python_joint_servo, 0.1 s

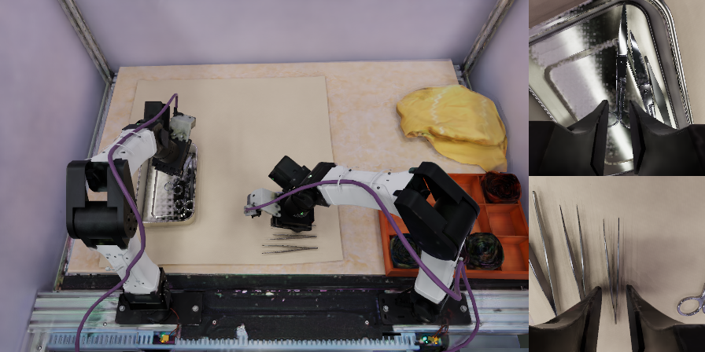R joints 52 105 65 -34 -11 -37, 208 -19 20, -1 33 -94, 100 1 -1, 24. L joints -1 101 64 -33 6 17, 357 302 38, 33 -10 -94, -31 -95 -1, 19. Camera -162 27 960, 48 3 -88, 1 -100 -3
right.servo_j([0.909, 1.839, 1.132, -0.593, -0.191, -0.653])
right.gripper.move(0.024)
left.servo_j([-0.009, 1.756, 1.118, -0.577, 0.098, 0.294])
left.gripper.move(0.019)

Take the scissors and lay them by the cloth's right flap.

right.gripper.move(0.025)
left.servo_j([-0.002, 1.786, 1.093, -0.534, 0.118, 0.322])
left.gripper.move(0.018)
